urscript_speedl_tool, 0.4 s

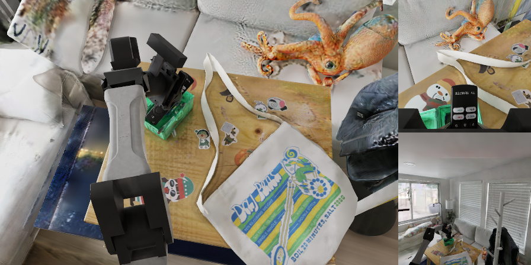R -68 658 435, 55 63 54, 70 1 -72, 34. Camera 750, 0 90 44, 100 0 0

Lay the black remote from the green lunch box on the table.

speedl(in_tool([-0.048, 0.109, -0.070, 0.24, -0.30, -0.33]), a=5)
rq_move(255)
